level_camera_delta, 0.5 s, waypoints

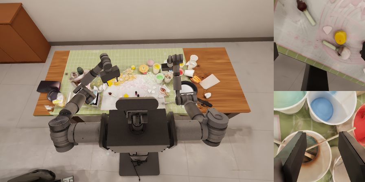R 298 1110 819, 22 92 33, 97 -23 -2, 29. L -222 1032 640, 2 100 -5, 88 0 48, 79. Camera 1255, -1 88 47, 100 2 0

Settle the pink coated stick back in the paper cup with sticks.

R478501504485448512501 L500500500500500500501
